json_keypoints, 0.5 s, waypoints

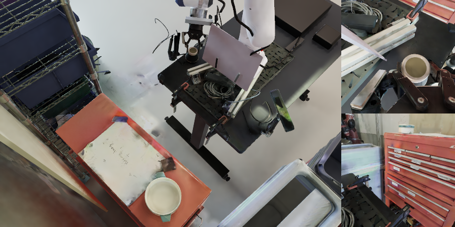R 129 -233 -175, 53 45 -72, 65 -76 0, 53. Camera 864 417 1030, -30 -33 -89, -75 66 0
{"arm": {"points": [64.9, -286.7, -88.1, 105.0, -205.3, -174.7, 152.1, -260.8, -174.4]}}

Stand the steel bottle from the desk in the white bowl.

{"arm": {"points": [54.4, -296.4, -46.2, 107.3, -230.5, -133.0, 128.2, -255.1, -132.9]}}
